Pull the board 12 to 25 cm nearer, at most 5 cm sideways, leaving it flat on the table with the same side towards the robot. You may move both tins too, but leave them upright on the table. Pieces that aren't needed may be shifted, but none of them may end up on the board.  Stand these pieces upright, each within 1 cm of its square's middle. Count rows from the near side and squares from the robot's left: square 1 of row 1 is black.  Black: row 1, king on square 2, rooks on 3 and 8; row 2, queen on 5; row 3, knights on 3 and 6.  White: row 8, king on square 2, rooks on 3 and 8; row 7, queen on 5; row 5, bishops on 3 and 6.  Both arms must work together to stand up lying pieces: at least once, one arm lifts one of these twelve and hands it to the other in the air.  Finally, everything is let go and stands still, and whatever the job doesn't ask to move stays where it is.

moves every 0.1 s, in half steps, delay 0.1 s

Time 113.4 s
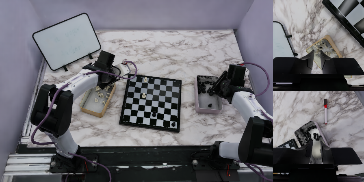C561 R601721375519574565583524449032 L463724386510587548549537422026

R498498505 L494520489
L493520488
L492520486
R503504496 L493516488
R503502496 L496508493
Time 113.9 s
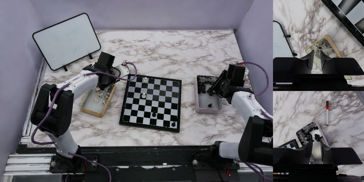C561 R600721376518572566583525450032 L462726385510587547549537421026

R503502496
R503502496
hold
hold
R501502497
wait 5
R497510499494500501494 L497504499498498501500
R494518501491500500494 L496508500
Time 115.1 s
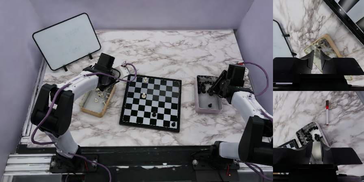C561 R600721376518573566583524450031 L462726385509588547549538422026

R492530502488498502500 L493520499494498501500
R492532506488498502500 L491532500490498503500
R493528508489498501500 L489538501488496504500
R492522511491498500500 L490534503490496503500
R492510515 L494518506495498503500
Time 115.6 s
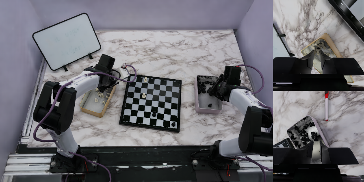C561 R599730374516580557583520448026 L461731384507590543549535420026

R495502516497498499500 L496510509496498502500
R498498517 L496510509
R499496519500500500500 L494512510496496502500
R498498517 L495506512
R496500518500500500500 L497502511
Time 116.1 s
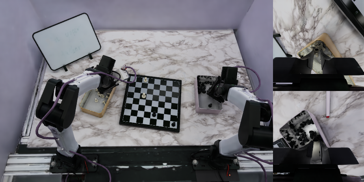C561 R598734373515584553584518448026 L460734383505591541549533420026

R496502518499500498500 L497502511
R498502517 L497502511
R498502513 L497502511
R498502508 L498502508
R498502508 L499502503497500499474
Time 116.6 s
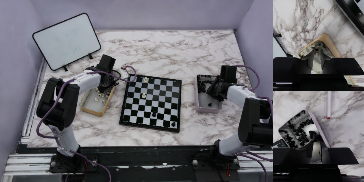C561 R598735374515584552584517448026 L460734385505591541550534420026

R498502508 L499502498497500499474
R498502508 L499502498497500499481
R498502508 L501502497497500499482
R498502508 L501502497497500499482
R498502508500500500474 L501502497
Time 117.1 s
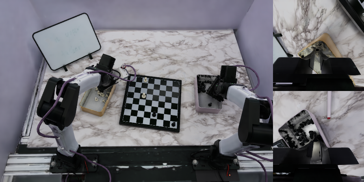C561 R598735374515584552584517448026 L459734385504591541550534420019

R498502508500500500474 L500502496
R498500508500500500484 L500502496
R499498507 L500502496
R501498506 L500502496
R500498504 L500502496
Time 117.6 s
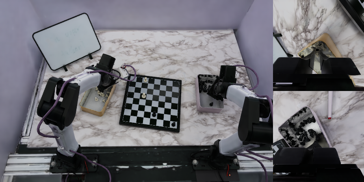C561 R598735374515584552584517449000 L459734386504591541550534420019

L500502496
L500502496
L500502496
L500502496
L501502497
L500502496
L500502496
L501502497
R501498502501500502525 L502484495504502498490
R501498502501500502525 L502464495509502495490
R502478499507500501523 L504434491519502492490
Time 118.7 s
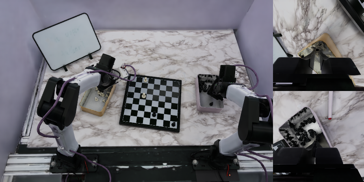C561 R597735375515584553584518448023 L459734385504591541550533420019

R505462493512500498500 L507404487526504489490
R501430493525498496500 L513380491534502487490
R496400493536498495500 L522372495535502486490
R485394490539494493500 L539410484515492485490
R479402486537490489500 L555448471492484486490
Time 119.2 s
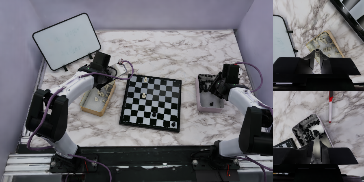C561 R597724376516576563584523451026 L459719383509586551553539425019

R459444474523480479500 L570470465476478485490
R450476465511474469500 L576472469471472484490
R443496460505470459500 L573480463466470484490
R447500460502470453500 L571486455465468485490
R454496461506472452506 L574486452462468484490
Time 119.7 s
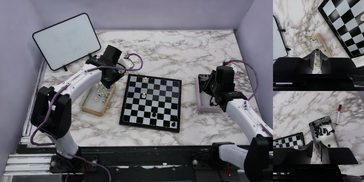C561 R584714372513564576595515471026 L472715377510593535567520429019

R461490464508474451506 L576484451462468484490
R462492463509476450506 L577482452462468484490
R463492465509476450500 L576482451462468484490
R465492464509476450500 L577482448462470484490
R467488468509478450500 L578482447461470482490
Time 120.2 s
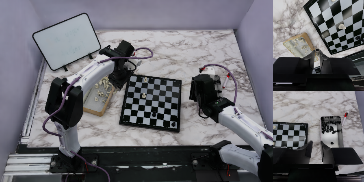C561 R570712366511557581599489494033 L485714371513598514581497442019

R467488468511478449500 L578480447461470482490
R467490468511478449500 L580480446459470483490
R468492469509478448505 L580480446459470483490
R469492471509478448505 L583480447459472483490
R465488473511478449505 L582478445461472482490
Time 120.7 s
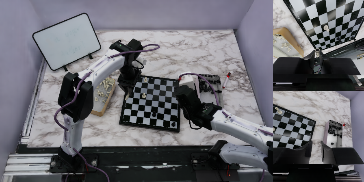C561 R559711361508551586593466512036 L496714365520598494589479460019

R462482475512476450500 L585476446460472480490
R458474477513476452500 L563476457472480485490
R456468481514476454500 L544478472483490489490
R454466481514476454500 L527480483494496492490
R453468480514474454500 L519482490501500493490
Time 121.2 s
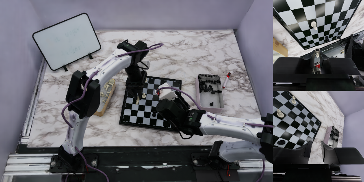C561 R547711354503546589575441528039 L505713358528594479592468480019

R453470480513474452500 L517484493503502494490
R453472480513474452500 L515486494504504495490
R451472481513474452500 L513486495504504495490
R452472478513474452500 L512486498504504495490
R452470478513472452500 L508488502504502495490
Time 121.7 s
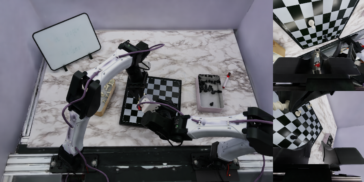C561 R534709349495542591549422539039 L507713357529593478592466481019

R450470479513472452500 L503488505504502495490
R450470479513472452500 L500492504
R448472478515470451500 L499492503
R448472478515470451500 L499492503
R448472478515470451500 L499492503
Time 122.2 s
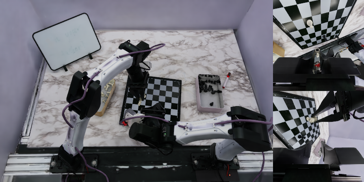C561 R521708343487540591518411542039 L508712357530593478592466480019

R443470478514470454500 L499492503
R441468479512470455500 L498494501
R462472488511480465500 L498496501
R467478497510482468500 L498496501
R472486503508482468500
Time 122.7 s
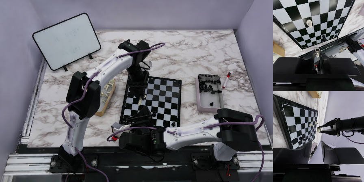C561 R510706339479540589488408538039 L508711357531593479591465479019

R477488503507486476500 L497502499
R479492511506490486500
R483492518504494495500
R485494524
R488496524
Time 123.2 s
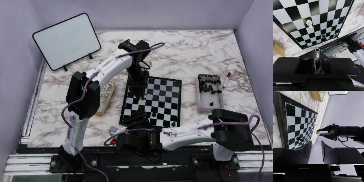C561 R506706339478539589473410533039 L508711357531593479591465479019

R492500527
R495504525
R497506524
R498506522
R502506517
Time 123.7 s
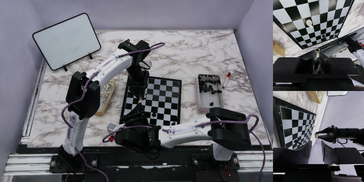C561 R504706343478538590474409533039 L508711357531593479591465479019

R504506512
R505506509
R506506508
R508508507
R508508507
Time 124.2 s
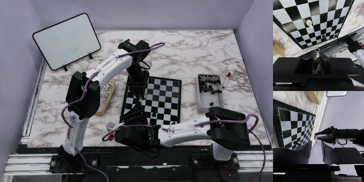C561 R504706344477538589474409532039 L508711357531593479591465479019

R508506507
R506502503
hold
hold
R500496500
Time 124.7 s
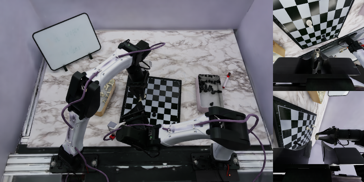C561 R505707345478539589473410533039 L508711357531593479591465479019

R500496500
R500496500
R502496499
R500496500
R500496500
R500496500
R500496500
R500496500
R500496500
R500496500
R500496500
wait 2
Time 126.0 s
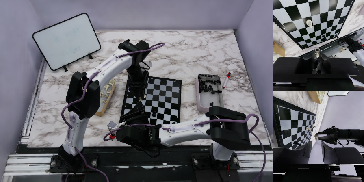C561 R505707345477539589474409533039 L508711357531593479591465479019

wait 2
R499504512499504498500
R500508521498506496500
R500510525498508496500
R495512525498508496500
R489516522498506496500
R488518520499506494500
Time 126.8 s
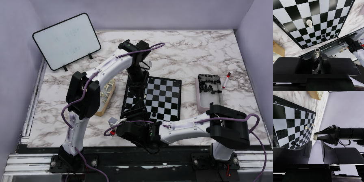C561 R506706348481539590475409534039 L508711357531593479591465479019

R488518516499504494500
R486516516
R486514516498504496500
R486514516
R484512513
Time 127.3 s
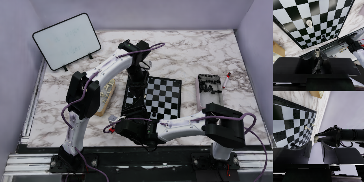C561 R506708351484539591475410535039 L508711357531593479591465479019

R487512509
R489512508
R489512508
R489512508
R489512508
R491510505
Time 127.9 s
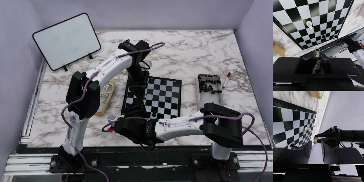C561 R505709351484540590475410535039 L508711358531593480591465479019

R495506503
hold
hold
hold
hold
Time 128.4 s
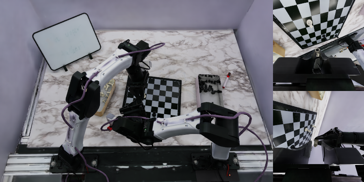C561 R504710352485540590474410536039 L508711357531593479591465479019

hold
hold
L502502504
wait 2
R502500499500500500461
R502500499500500500461
R502500499500500500476
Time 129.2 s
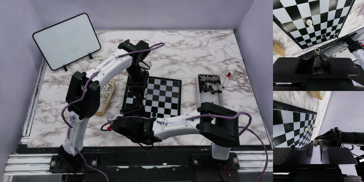C561 R504710352485541590474410536012 L508711357531593479591465479019

R501498502502502499488
R501498502502502499488
R501498502502502499488
hold
hold
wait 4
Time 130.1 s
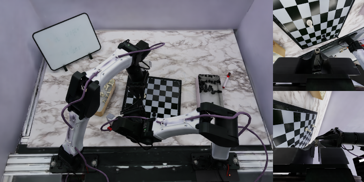C561 R504710352486540590474411536012 L508711357531593479591465479019

L500500500501498502514
L500500500501498502510
L500500500501500502510
hold
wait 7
L493484504
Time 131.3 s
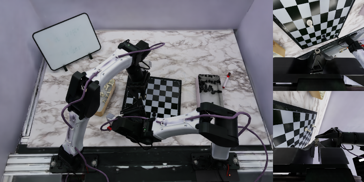C561 R504710353486540591474410536012 L508711357531593479591465479029

L489466508
L479448516
L472436519
L445464520511500503500
L416494522518500508500
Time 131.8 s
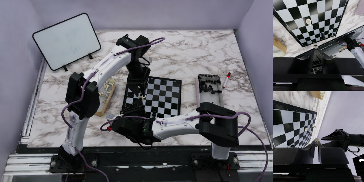C561 R504710353486540591474410536012 L507704359531593481591465478029

L411512520524502510500
L410514527532502508500
L417516540541504505500
L420522540541506505500
L416526547544506506500
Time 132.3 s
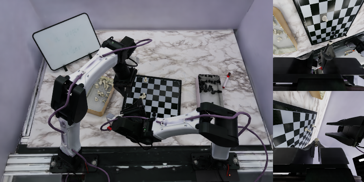C561 R504710353486540591474410536012 L491706359525596491593474476029

L416526551544506506500
L418526550544506506500
R502500512489500506490 L415524554545504508500
R504498525479500511490 L415524554547506507500
R502496533472500515490 L417522553545506508500
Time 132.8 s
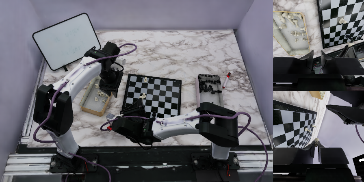C561 R505710353486541590474411537012 L475712362520597510594484470029

R498488539466500521490 L415522554546506510500
R490478537461498525490 L415522557546506510500
R489476531461496525490 L417520553546506510500
R491478534456496528490 L444510548535506506500
R493484538450496529490 L471500543527506504500
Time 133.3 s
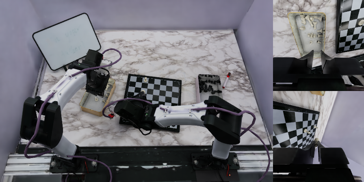C561 R507710362486555583483417552012 L458718365515594529594495468029

R493484542443496530490 L491494539520506503500
R491482543442494531490 L494498528514504501500
R488486538440492532490 L494500519510502502500
R487496532439492530490 L494500514507502501500
R485510528436490529490 L495500512
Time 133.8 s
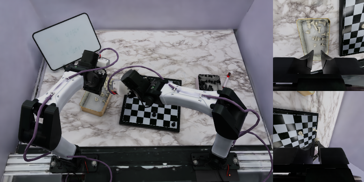C561 R508705375478572566498432573012 L457717369515592536594498465029

R483524527434490526490 L498498508
R479536525433490527490 L497500504
R474538523434490528490
R465546523435492530490
R460548519436492529490
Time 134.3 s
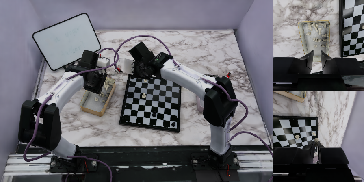C561 R508708390466585540509461592012 L456717370515591538593499464029

R465540503450492525490
R467536493455492522490
R470528486459492522490
R467516497465492523490
R473518501468494521490
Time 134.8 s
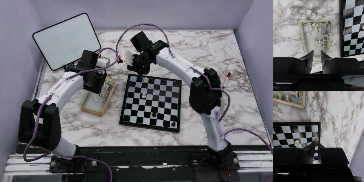C561 R504716395459588522511481598012 L456717370515591538593499464029

R484514491474496514490
R488512486479496511490
R488508482483496511490
R488506486486496512490
R490510490488496511490
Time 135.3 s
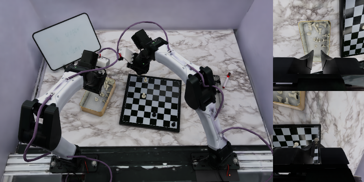C561 R503720397456589515512490599012 L456717370515591538593499464029

R494516492488498511490
R494518494488498511490
R491516491490498510490
R488516490490496510490
R486516487490496510490
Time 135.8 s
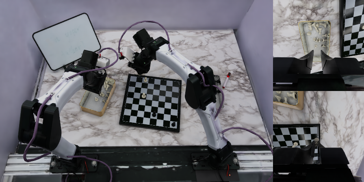C561 R504720398456588515513491599012 L456717370515591538593499464029

R486516487490496510490
R486514487490496510490
R488514486490496510490
R489510488491496509490
R493508490492496506490
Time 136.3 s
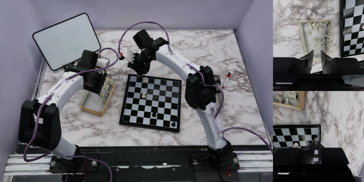C561 R504721397454588512513493599012 L456717370515591538593499464029

R493502495496498505490
R495500498
R497496499
R499492503
R499494503
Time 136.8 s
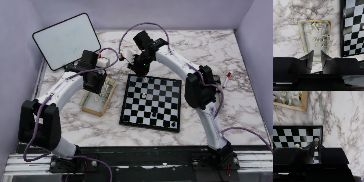C561 R503723396451587509512497599012 L456717370515591538593499464029

R501494502
R501494502
R501494502
R501494502
R501494502
R501494502
R501494502
R501494502
R501494502
R501494502
R501494502
R501494502
R504500503
R505508502499502498490
R508514502498502496490
R513520502
R512526501495502496490
R513530500493502495490
R512536496493502495490
R509542495492500493490
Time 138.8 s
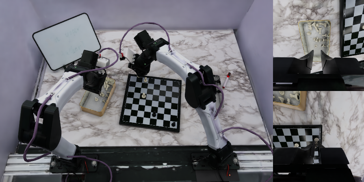C561 R504723397452587510513496599012 L456717370515591538593499464029

R508546494490500494490
R507552492489500492490
R508546494490500494490
R508536494493500495490
R506528494494500497490
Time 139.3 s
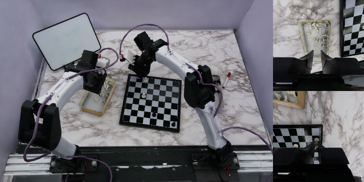C561 R504726396453588508513498599012 L456717370515591538593499464029

R506526494494500497490
R506526494494500497490
R506526494494500497490
R506526494494500497490
R503522494495500496490
R503516494
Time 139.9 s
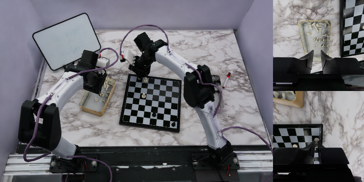C561 R505728396454588507513499599012 L456717370515591538593499464029

R502506495
R502502495
R502500495
R500500496
R500500496
R500500496
hold
R504500498
R504500498
R504500498
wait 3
R504500498500500500514
R504500498500500500512
R504500498499500498511
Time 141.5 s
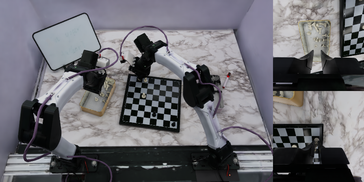C561 R506731395456590505513501599024 L456717370515591538593499464029

R494486506
R490484507
R491482509503500505500
R490484510503500505500
R490486510503500505500
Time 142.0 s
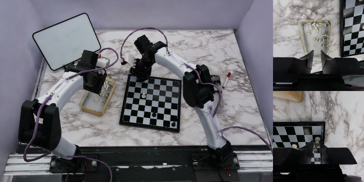C561 R506731395457590505514501599024 L456717370515591538593499464029

R491492505
R496498500
R496504497
R496486497502498504500
R496468497506498506500
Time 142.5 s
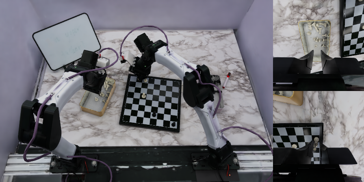C561 R505729396455589506514500599024 L456717370515591538593499464029

R499450498508500507500 L503494510498498501500
R500432500512500510500 L506490520495498503500
R504406498516504512500 L514486547487496505500
R509390495518506513500 L522486576480496509500
R509410495516506512500 L519496565481496508500
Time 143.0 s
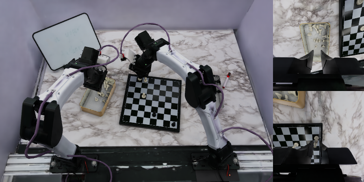C561 R505722396453588509514497599024 L457715374515592536594499465029

R526440493511520508500 L517522550478496509500
R544474488505536504500 L516542534474496511500
R560494486498548501500 L521546527481498510500
R568488496501556502500 L525554514488502507500
R567476507506560503500 L519538492491504505500
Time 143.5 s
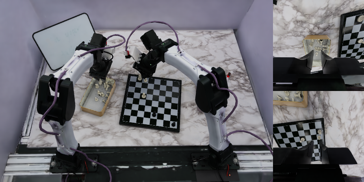C561 R511716390453587515527498596024 L461719386510596526595499467029

R567472507509562504500 L512520493
R566474506509562504505 L507518496
R568480505508562502505 L505518497
R570486504508564502505 L505518497
R572490503505564502500 L505518497
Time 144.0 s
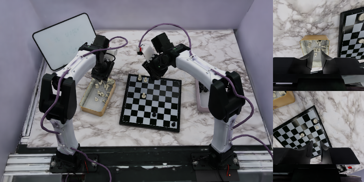C561 R523713387460587529557499582029 L462720385510596525594499466029

R572490500505564502500 L505518497
R573490502507564501500 L504516498
R574492499507564501500 L501512497
R576494498506564499500 L499506498
R576496498506564499500 L498500501
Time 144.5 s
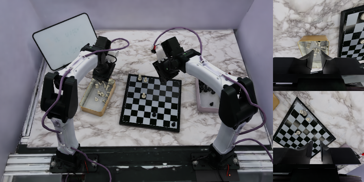C561 R536713383473588539583501555030 L463723385509597523594499466029

R578498497506564499500
R579500494504564498500
R580500494504564498500
R581500491504564498500
R585506484503564496500
